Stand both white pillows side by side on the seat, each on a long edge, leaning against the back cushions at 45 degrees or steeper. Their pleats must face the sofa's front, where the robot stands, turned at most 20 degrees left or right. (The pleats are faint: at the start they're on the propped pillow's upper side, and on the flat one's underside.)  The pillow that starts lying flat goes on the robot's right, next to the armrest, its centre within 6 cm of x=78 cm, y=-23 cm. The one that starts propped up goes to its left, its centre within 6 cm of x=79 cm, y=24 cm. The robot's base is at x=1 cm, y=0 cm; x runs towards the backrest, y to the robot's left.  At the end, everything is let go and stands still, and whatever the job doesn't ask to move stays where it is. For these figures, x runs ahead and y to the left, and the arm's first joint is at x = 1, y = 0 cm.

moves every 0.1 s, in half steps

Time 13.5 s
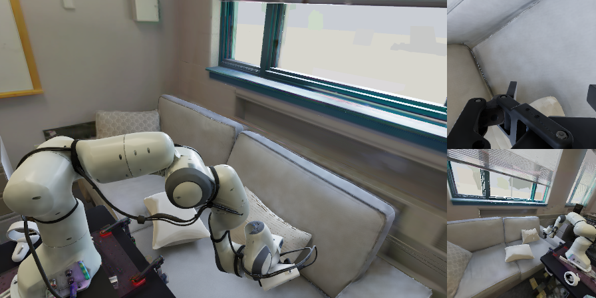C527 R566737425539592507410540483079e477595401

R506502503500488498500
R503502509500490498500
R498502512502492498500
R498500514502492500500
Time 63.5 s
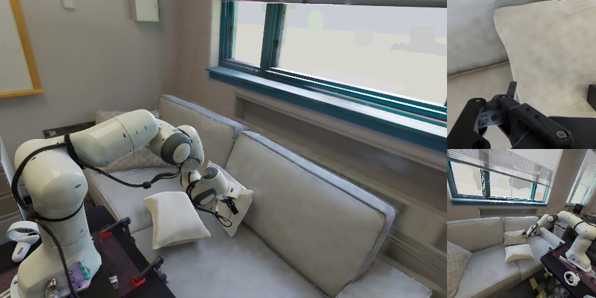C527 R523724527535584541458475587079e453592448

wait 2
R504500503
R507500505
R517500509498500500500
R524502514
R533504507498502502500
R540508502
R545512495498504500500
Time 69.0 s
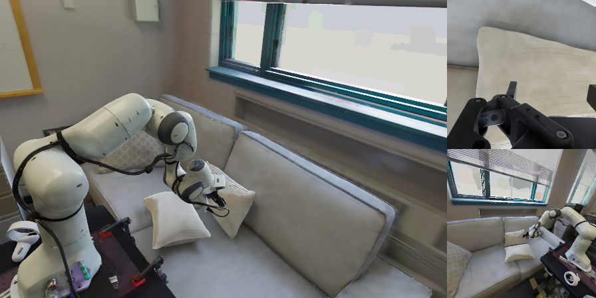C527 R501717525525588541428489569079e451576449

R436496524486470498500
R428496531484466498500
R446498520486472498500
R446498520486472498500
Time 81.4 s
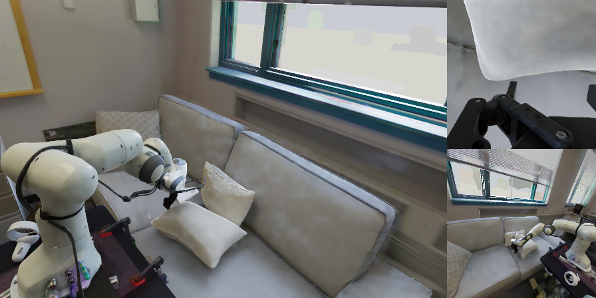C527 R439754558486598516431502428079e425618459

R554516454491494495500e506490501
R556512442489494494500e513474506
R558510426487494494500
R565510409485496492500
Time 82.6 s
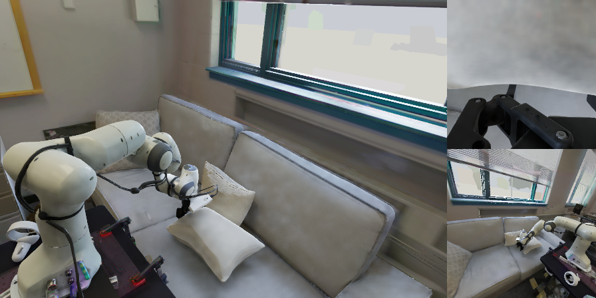C527 R462757537495600506431501428079e433609459

R540500425498494500500
R554500413498494500500
R547500420498494500500
R549498419498492500500
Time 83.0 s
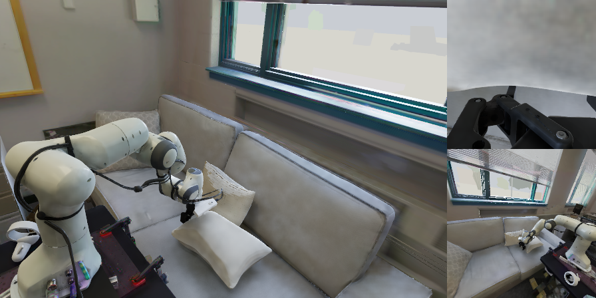C527 R470757527495600504430500428079e439605457

R547494418498492500500
R548492414500492500500
R537492429500492500500
R538490425500494500500
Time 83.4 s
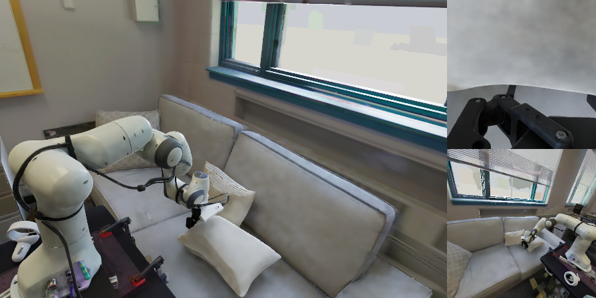C527 R477756518496600504431500428079e444602454

R540486425500494500500
R545482418500492500500
R537484431502492500500
R539484429502492502500
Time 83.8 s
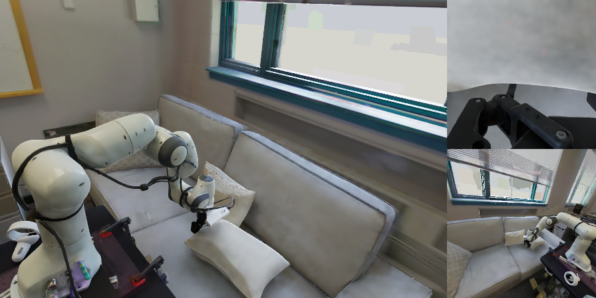C527 R485754508496600504431500428079e450597450

R542486426502494502500
R554488415
R543490432502494500500
R541494433502492500500
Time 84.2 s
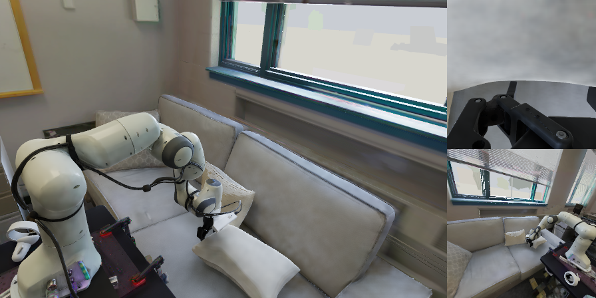C527 R492753499496600503430499428079e455595446

R538496435502492500500
R543496432502492500500
R535496445504494501500
R539494441504494501500
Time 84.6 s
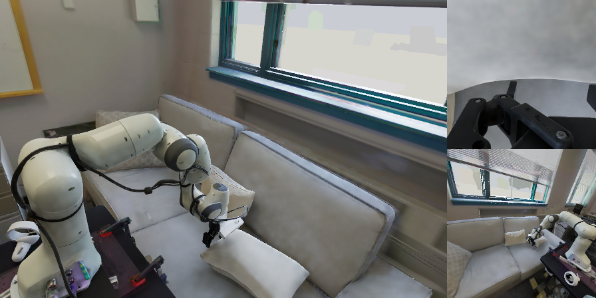C527 R501753488496600502430499428079e460593440

R544492438504492501500
R529492454504492501500
R501468480504492503500
R471442506504494503500
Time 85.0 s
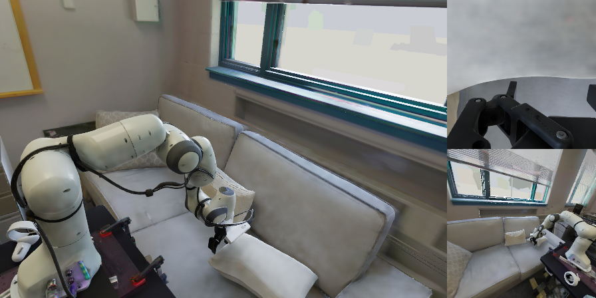C527 R506751481496600502430499428079e463591436

R455416517504492503500
R447400516504492503500
R456420507502494500500
R466448499
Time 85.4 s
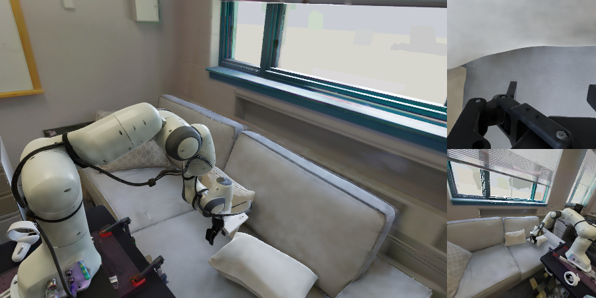C527 R503741484496600503432500427079e462581437

R474474496
R480492497
R484500500
R488502502
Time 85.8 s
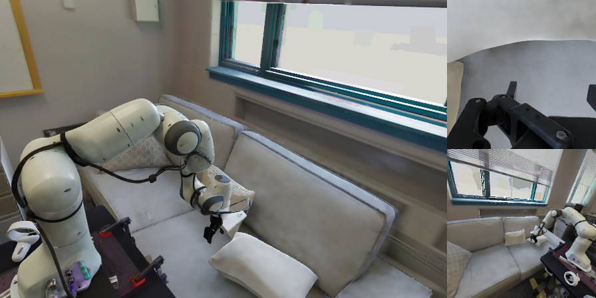C527 R500738483496600503432499427079e462577437

R491500503e505500493
R495498505e505500493
R499498506
R501498504
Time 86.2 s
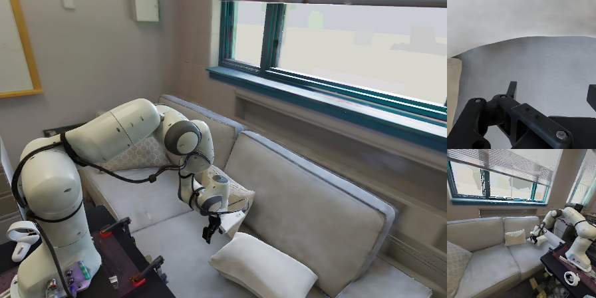C527 R499738483496600503433500426079e462577437

hold
hold
hold
hold
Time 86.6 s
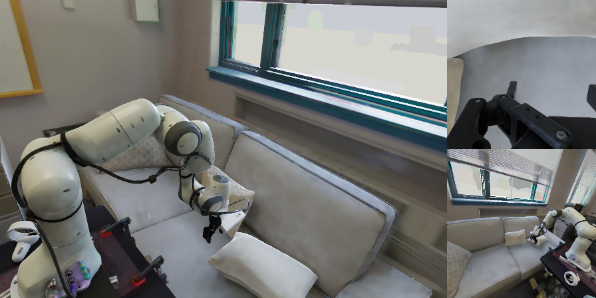C527 R500737483496600504433500426079e462577436

hold
hold
hold
hold
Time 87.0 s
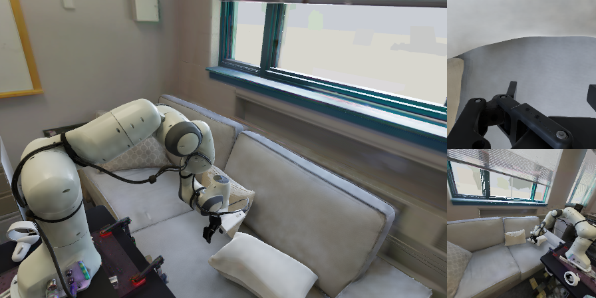C527 R500737483496600504433500426079e463577436

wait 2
R495498495502506502500
R489492490504510501500
R475480478508524501500
R462466468512536502500
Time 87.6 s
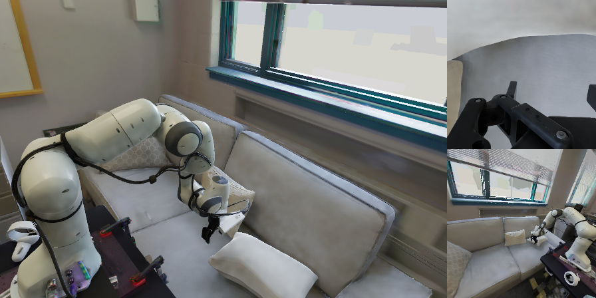C527 R498737482496600506428501431079e463576434

R463460454514544502500
R466454444512550502500
R486462433508554501500
R503470428502556498500
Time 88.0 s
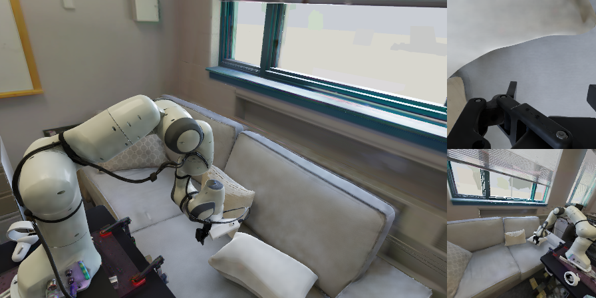C527 R495733475498599512413504451079e465571430

R518478426500556498500
R526484425496556497500
R530488422495556495500
R535490420495556495500
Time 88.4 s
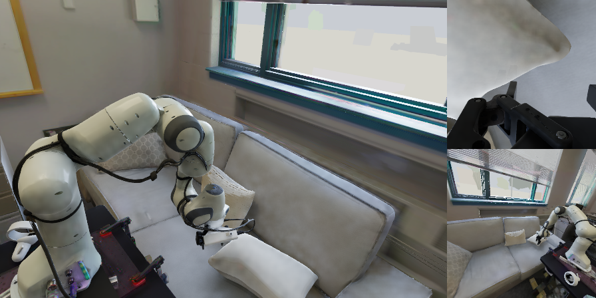C527 R497732466501599512404504474079e466569428

R535490420495556495500
R535492420495556495500
R536494423499556496500
R536498425501556496500
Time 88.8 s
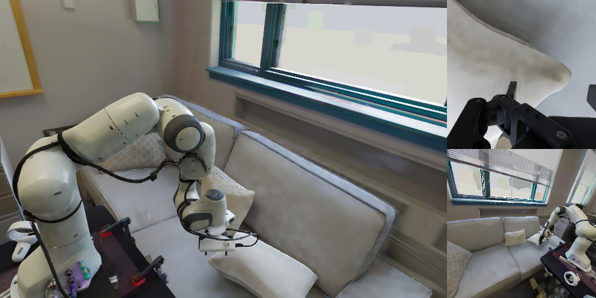C527 R502732455505599509400505502079e467568426

R535506429507556495500
R533512432509556495500
R530520438513556496500
R529526442515556496500
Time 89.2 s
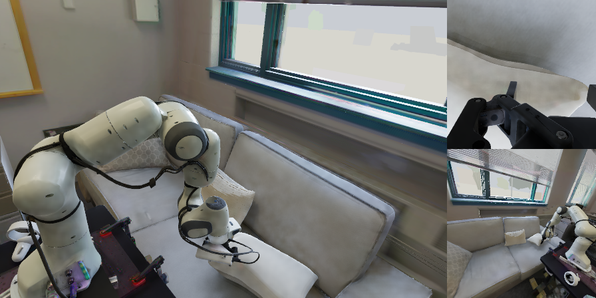C527 R507733444509599511406505533079e471570417

R529532444515556496500
R529534442515556496500
R531534444513554494500
R532532450513550494500
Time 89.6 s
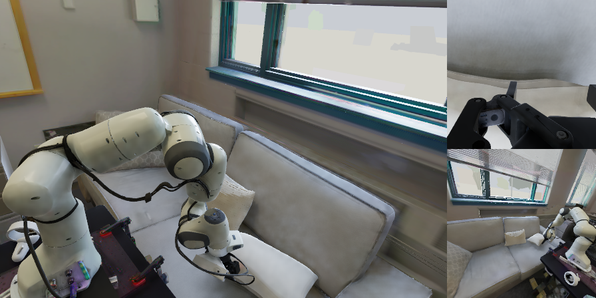C527 R510736435514598515418503557079e476574405

R528530462509540495500
R527528470509536495500
R526526476507530497500
R523524479505528497500e507536479
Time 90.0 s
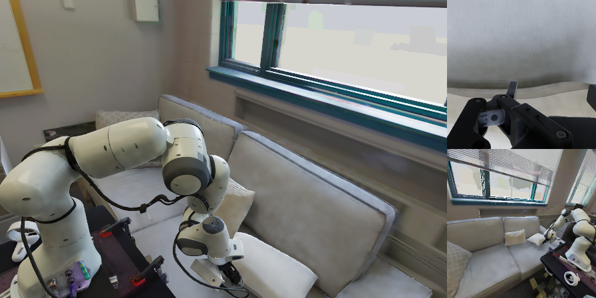C527 R513737431517597518428500570079e477578397

R522524477503524496500
R519524479503522496500
R515522484503516496500
R515522482503516496500
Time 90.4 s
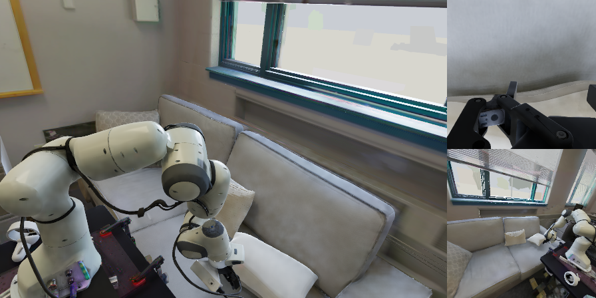C527 R514739429519597518435499576079e478580394

R517520480503516496500
R517520480501514496500
R514518486501510496500
R512518490500508498500
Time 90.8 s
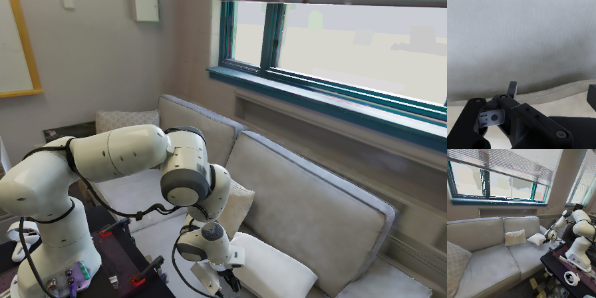C527 R515739427520596518438498578079e478581392

R509516493498506498500
R509516493
R509516493
R507514493
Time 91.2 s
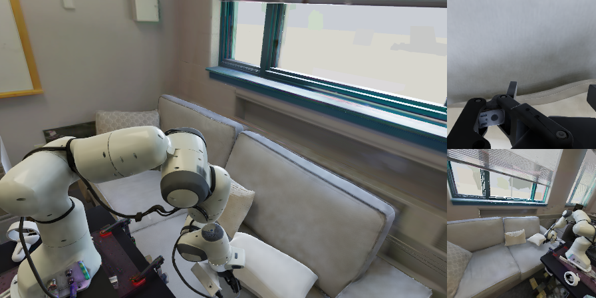C527 R516740427521596518440498580079e478583392

R505512495
R503506496
hold
hold
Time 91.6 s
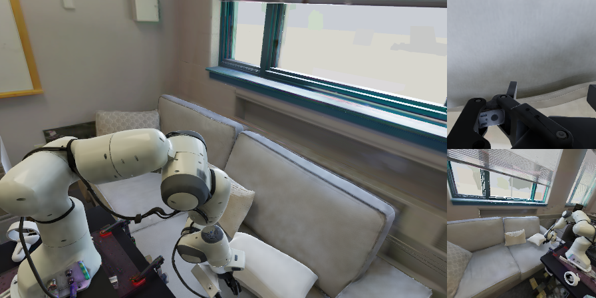C527 R516742426522596517441499581079e478584392

hold
hold
hold
hold
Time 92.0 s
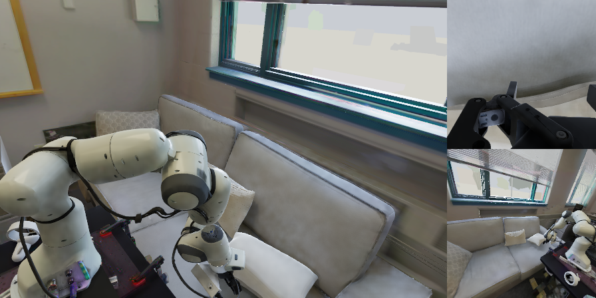C527 R516742426522596517440499580079e478584392

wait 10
R496500499
R496500499
R492522499
R490542500
R488572502
R487598506
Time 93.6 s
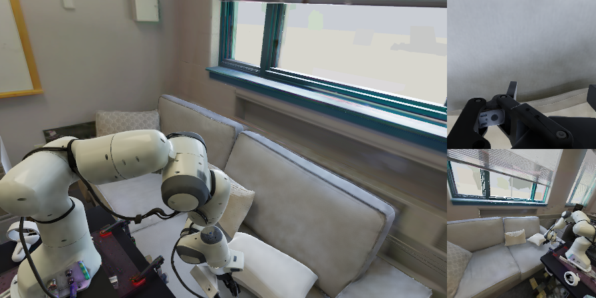C527 R514744426521596517440499580079e478587392

R497592508
R504598511
R510600514503498494500
R527582524505498491500
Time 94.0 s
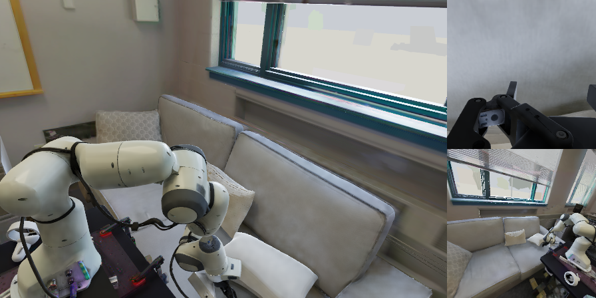C527 R512755426520597517440498580079e478596394

R538564532505500491500
R557546549508500487500e487570520
R571532568511500483500
R559526562510502485500
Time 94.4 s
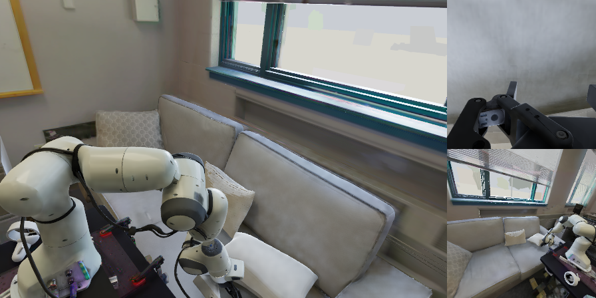C527 R519759432525595519439500579079e477603395

R559526564512504486500
R560528568514504486500
R556526559514504488500
R560526554514506486500
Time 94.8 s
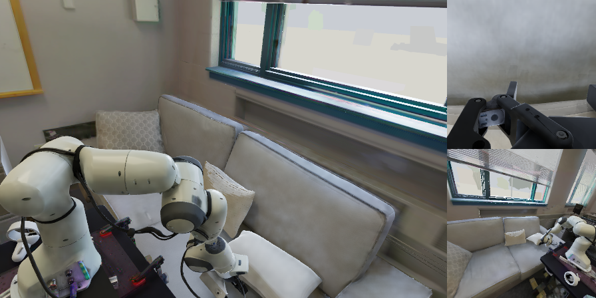C527 R526760440530593523438500578079e476608398

R560526546514506488500
R559526539512506488500
R554526533512506490500
R539524524509506491500
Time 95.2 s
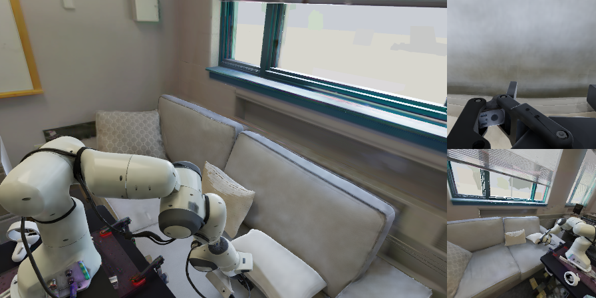C527 R533760445535590527438501579079e474613398

R533524519509506493500
R530522517509506493500
R530520517509504493500
R528520514509504495500
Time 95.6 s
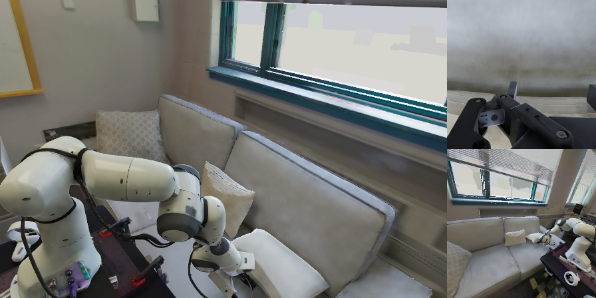C527 R537761447537588528438501579079e473616399

R528518512509506495500
R529518511509506495500
R529516511509506495500
R523516508509506495500
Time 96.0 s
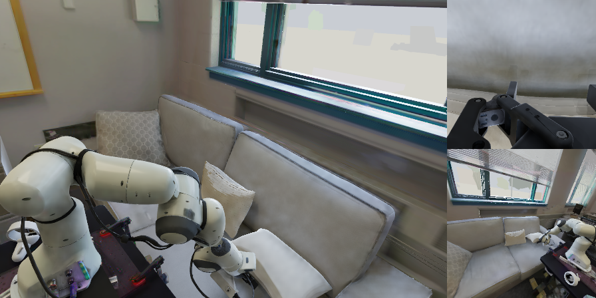C527 R539761449539588529438501579079e472618399

R520514503509504497500
R518512503507504497500e490526498
R516510502507504497500e490522498
R514510500506504499500
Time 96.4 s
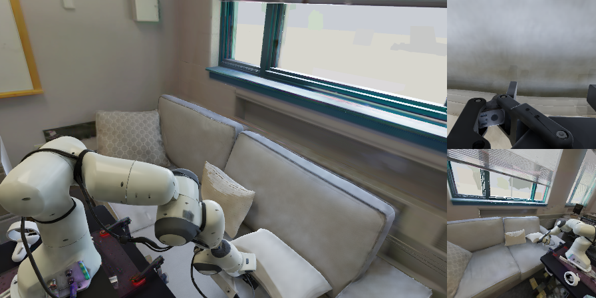C527 R539762449539587530439500579079e472619398

R514512500504504499500
R514510500
R510508500
R508504499
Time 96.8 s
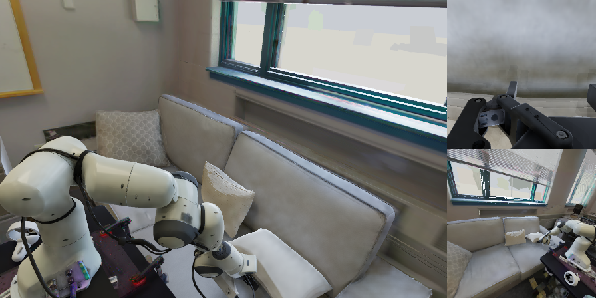C527 R541763449540586531440499580079e471621398

R504502501
hold
hold
hold
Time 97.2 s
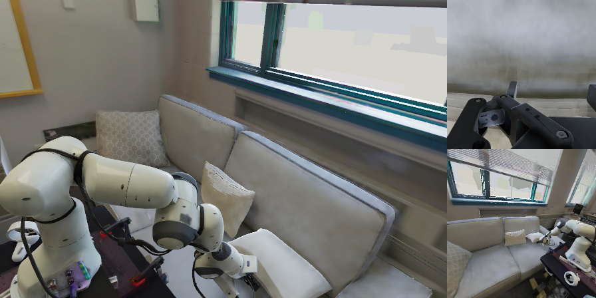C527 R541763449540586531440499580079e471621398

hold
R498478500498500502500
R496458497497500504500
R498430500495500505500
R498406502495500505500
R499388506497500506500
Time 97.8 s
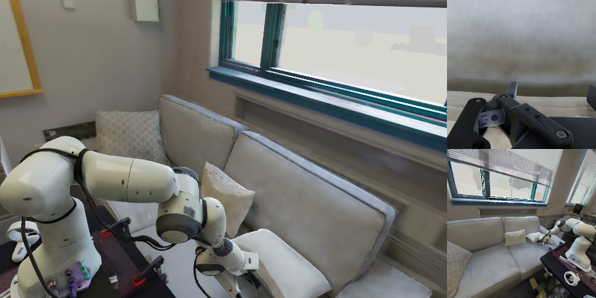C527 R542759449540587530440499580079e473616399

R500378512
R505376519500498502500
R510378528500498498500
R515382535503498496500
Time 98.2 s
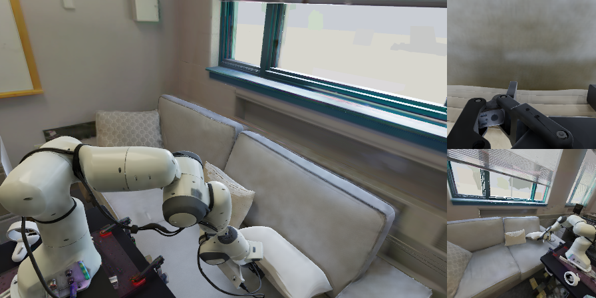C527 R545747450539587530441499581079e476604400

R520388542503498494500
R521398546505498495500
R514414539505500495500
R518428539507500495500
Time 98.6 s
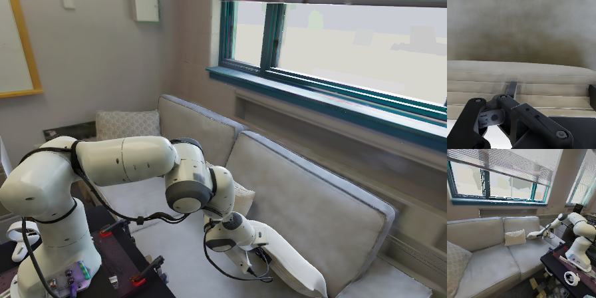C527 R552733458543584533440500580079e477595402

R526432544507502493500
R533444550509502491500
R539454550510502489500
R545468551510502487500
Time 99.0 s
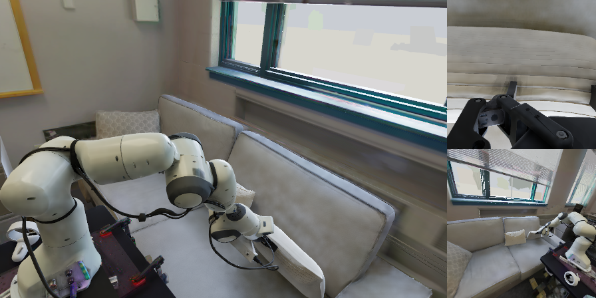C527 R560722467548579537439500579079e477592404

R550478554512502486500
R556490557512502488500
R558502557510502487500e488568526
R546512544506500489500
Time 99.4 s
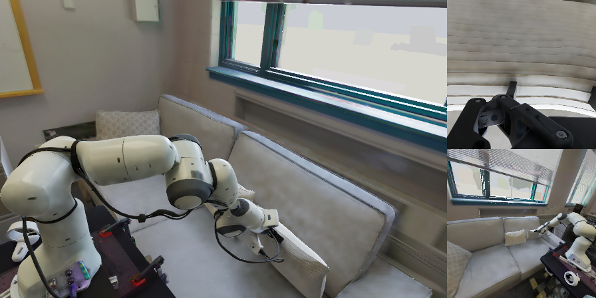C527 R568716474553574541441499580079e476595406

R542520545503498492500
R532530541
R524536538
R519540531
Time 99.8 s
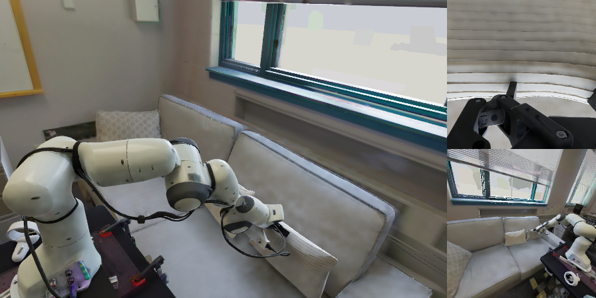C527 R575714481556571542440499580079e475600410

R513542522
R506542515
R501542508
R499542506
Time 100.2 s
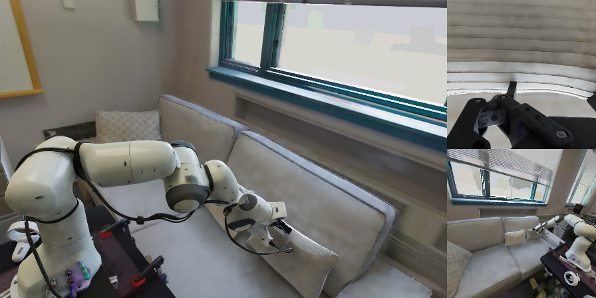C527 R578714485556571543439500579079e473604413

R500542502497502506500
R500540502497502506500
R496540497497502506500
R493538493
